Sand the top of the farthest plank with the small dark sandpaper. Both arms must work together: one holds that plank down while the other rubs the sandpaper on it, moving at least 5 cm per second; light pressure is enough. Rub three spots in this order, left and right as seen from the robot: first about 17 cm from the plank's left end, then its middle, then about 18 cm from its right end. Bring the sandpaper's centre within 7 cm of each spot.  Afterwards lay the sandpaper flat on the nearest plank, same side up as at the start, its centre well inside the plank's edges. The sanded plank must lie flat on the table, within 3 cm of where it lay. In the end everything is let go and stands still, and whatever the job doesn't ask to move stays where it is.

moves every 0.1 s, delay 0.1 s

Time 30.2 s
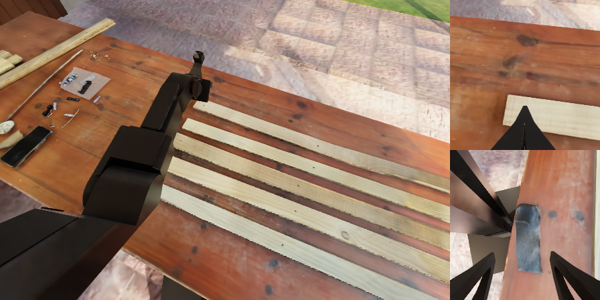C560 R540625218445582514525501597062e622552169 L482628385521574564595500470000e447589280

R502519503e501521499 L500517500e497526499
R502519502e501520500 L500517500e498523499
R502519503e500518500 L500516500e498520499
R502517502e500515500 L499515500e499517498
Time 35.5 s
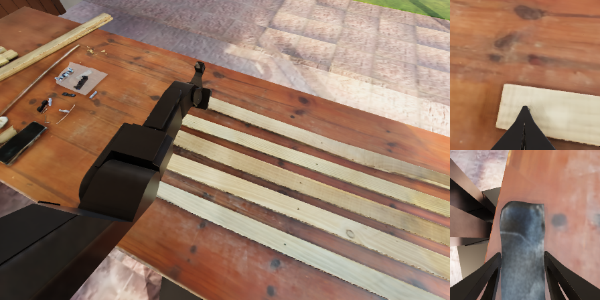C560 R534639224445582515525500597047e613567171 L481637384520577561595500469000e446587282

R496504499500500501485 L500510494
R497504498500500500485 L500510494
R497504498499500500485 L500510494
R497504498 L500510494
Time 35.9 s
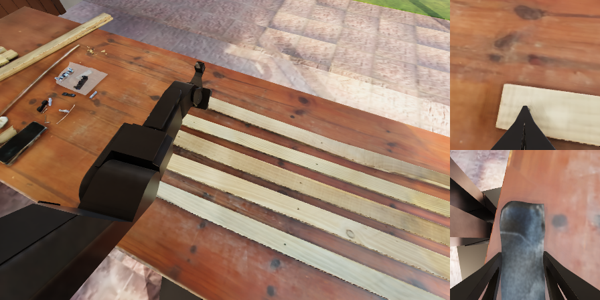C560 R534639224445582515525499597046e613567171 L481637384520577561595500469000e446587282

R497504498 L500510494
R497504498 L500510494
R497504498 L500510494
R497504498 L500510494
R497504498 L500510494
R497504499 L500510494
R497504499 L500510494
R497504498 L500510494
R497504499 L500510494
R497504498 L500510494
R497504499 L500510494
R497504499 L500510494
R497494498500500500505 L500510494
R497483499 L500510494
R494467511500503500500 L500510494
R491455523500504501500 L500510494
R488467549503505501500 L500510494
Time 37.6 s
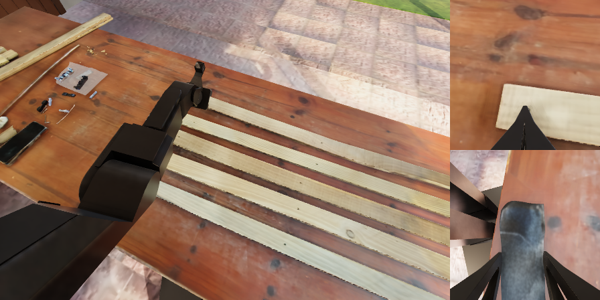C560 R534633225448584513528503596046e612569172 L481637384520577561595500469000e446587282

R484483570505506501500 L500510494
R484493583506508501500 L500510494
R487499574503507500500 L500510494
R487501569501506499500 L500510494
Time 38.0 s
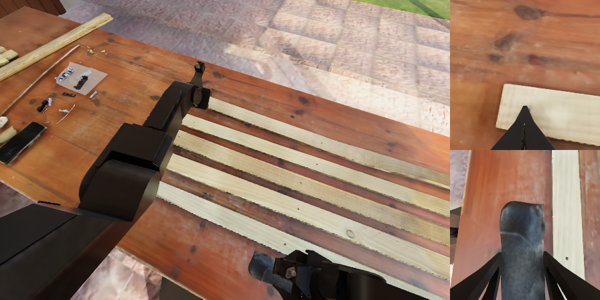C560 R529627250449584519537501593046e605584185 L481637384520577561595500469000e446587282

R484500569501506500500 L500510494
R483499568501506501500 L500510494
R484501566500506500500 L500510494
R484501567500506500500 L500510494
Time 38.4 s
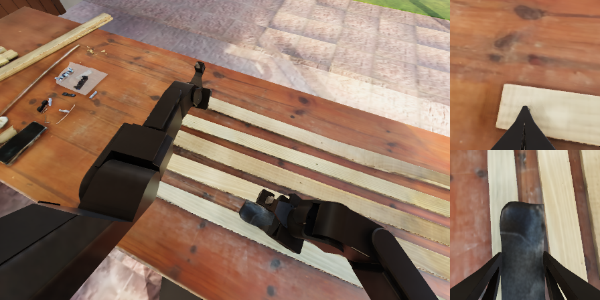C560 R525627278453585524546500589046e595598207 L481637384520577561595500469000e446587282

R483501567500506500500 L500510494
R484501567499506499500e481507564 L500510494
R484502567499506500500e483501565 L500510494
R485502567499505499500 L500510494
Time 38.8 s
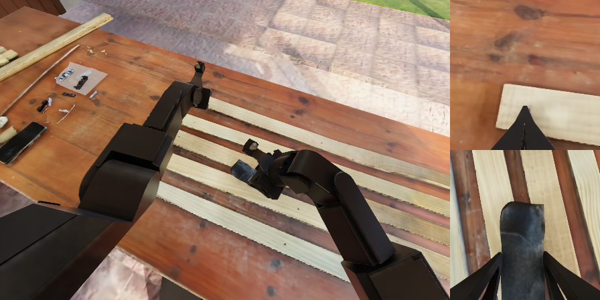C560 R519627306456585529556500583046e585604231 L481637384520577561595500469000e446587282

R484503565498506499500 L500510494
R483503565499506499500 L500510494
R485503566499506498500 L500510494
R486504566498506498500e480479559 L499510494
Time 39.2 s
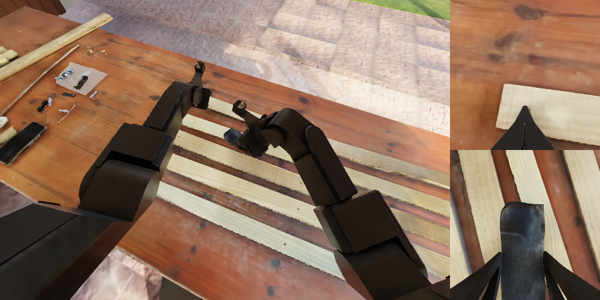C560 R514627334460586532563501577046e576601255 L481637384520577561595500469000e446587282

R486503566498506499500e479473560 L500510494
R488506561498505497500 L500510494
R489508556497505497500 L500510494
R491518537497503498500 L500510494
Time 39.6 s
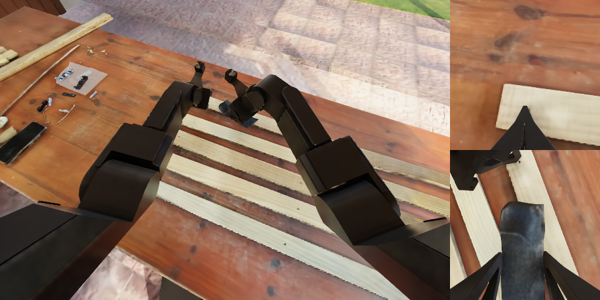C560 R509626361463586535570501571046e568591276 L481637384520577561595500469000e446587282

R496527523498502498500 L500510494
R500532506497501498500 L499510494
R501531497496500498500 L499510494
R499517499 L499510494
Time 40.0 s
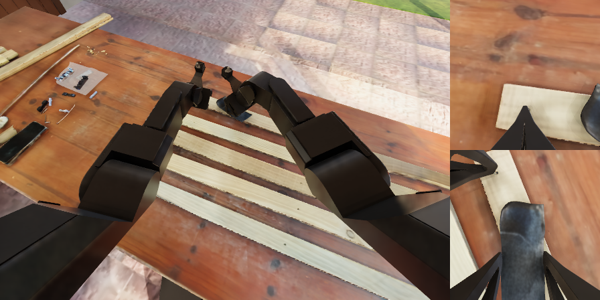C560 R507635370465587534572502569046e563583286 L481637384520577561595500469000e446587282

R498508501 L499510494
R499509499 L499510494
R500512497 L499510494
R500511496 L499510494
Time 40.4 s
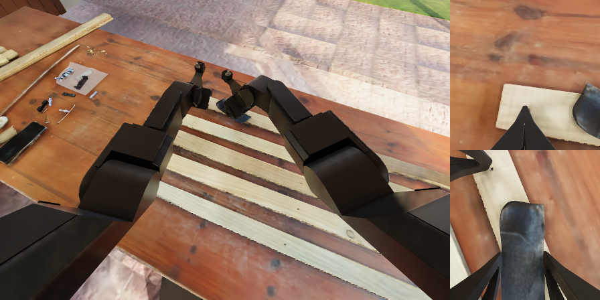C560 R507637371464586535573502569046e563582287 L481637384520577561595500469000e446587282

R501511495 L500510494
R501509496 L499510494
R501509495 L499510494
R501509495 L499510494
R500509495 L500510494
R500509495 L499510494
R500508495 L499510494
R500508495 L499510494
R501508495 L499510494
R500508495 L499511494
R500508496 L499510494
R500508496 L500510494
R509508494 L499510494
R517507492 L500510494
R524506488 L499510494
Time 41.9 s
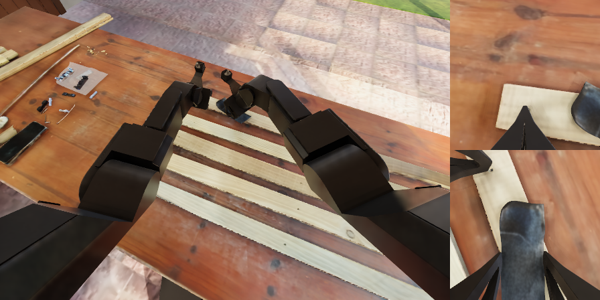C560 R507637371465587535572501570046e563582287 L481637384520577561595500469000e446587282

R530508486 L499510494
R530507485 L499510494
R530507485 L499510494
R530502488 L499510494
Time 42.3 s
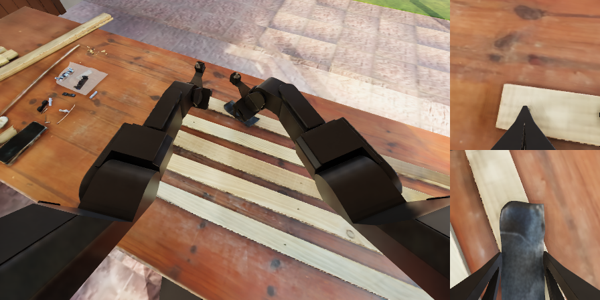C560 R515637367465587535571501570046e569585283 L481637384520577561595500469000e446587282

R529497490 L499510494
R514495497 L499510494
R498494503 L499510494
R470495513 L499510494
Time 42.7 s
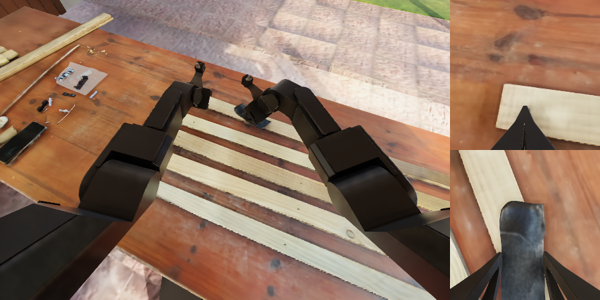C560 R523637365467588533572501569046e573586280 L481637384520577561595500469000e446587282

R449497522 L499510494
R454500517 L499510494
R475506507 L500510494
R506512498 L499510494
